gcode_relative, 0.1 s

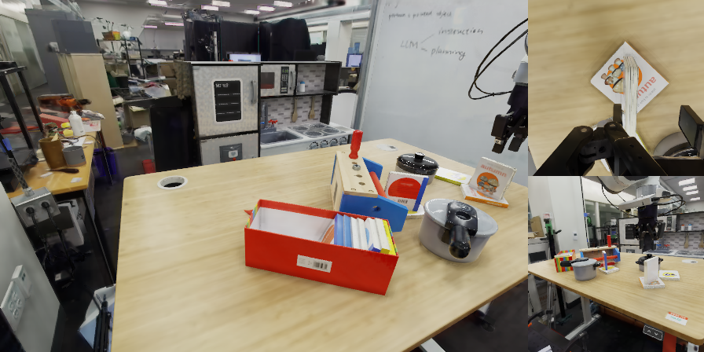R 477 -273 161, -1 0 -100, 26 97 0, 56. Camera 249 639 392, 77 -46 -45, -51 -86 2

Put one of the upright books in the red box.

G91 G1 X0.5 Y-2.5 Z-1.0 A0.0 B0.0 C0.0 S56.2
